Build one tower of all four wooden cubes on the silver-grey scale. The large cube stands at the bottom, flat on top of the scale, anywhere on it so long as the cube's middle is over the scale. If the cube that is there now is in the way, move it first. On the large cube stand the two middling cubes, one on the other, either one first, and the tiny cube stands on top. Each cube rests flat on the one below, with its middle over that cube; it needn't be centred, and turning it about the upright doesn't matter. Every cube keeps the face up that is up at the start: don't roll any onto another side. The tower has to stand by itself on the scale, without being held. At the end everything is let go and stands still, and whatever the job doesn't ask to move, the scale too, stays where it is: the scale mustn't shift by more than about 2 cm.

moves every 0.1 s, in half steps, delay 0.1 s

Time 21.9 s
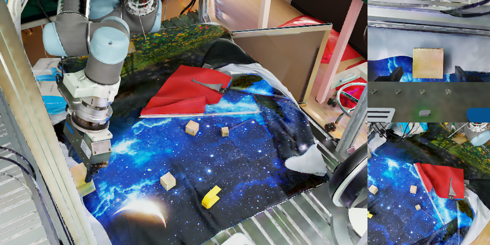C548 R430712399468592478557501418088

R488502491
R495500494
R498500497
hold
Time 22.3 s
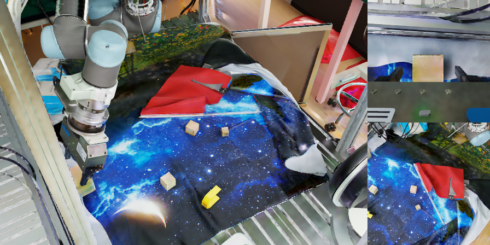C548 R427712397466591478556500417088

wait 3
R500504500
R500512500
R500530500
R501550502
R500560503
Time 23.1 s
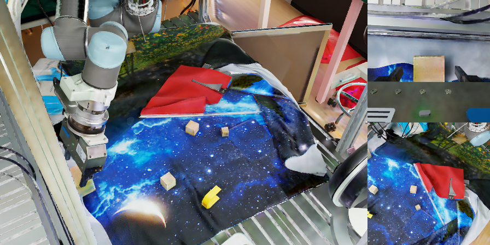C548 R427713397466591477555500417088

R500562503
R500552503
R501540504
R501526504
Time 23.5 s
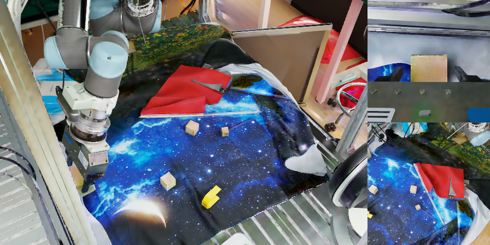C548 R427720397466591477555500417088

R501516504
R501510504
R500506503
R501504502
